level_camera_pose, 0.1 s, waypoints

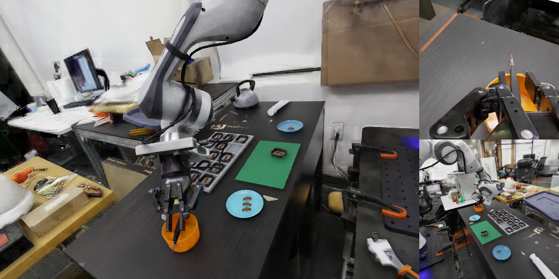R -164 383 340, -7 58 -81, -100 0 9, 28. Camera 450, -10 47 88, 98 22 0
R459596335493558419400500509028

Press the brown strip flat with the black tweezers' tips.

R458598336494559419400500508028
